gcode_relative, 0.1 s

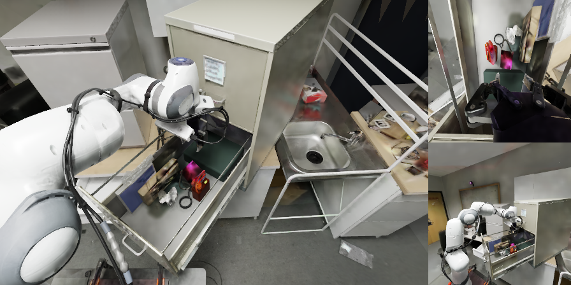R 551 -249 381, 0 0 -100, 55 84 0, 70. Camera 8 -340 1006, 66 1 -75, 0 -100 0

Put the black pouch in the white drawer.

G91 G1 X0.8 Y-0.5 Z-11.7 A0.0 B0.0 C0.0 S70.3
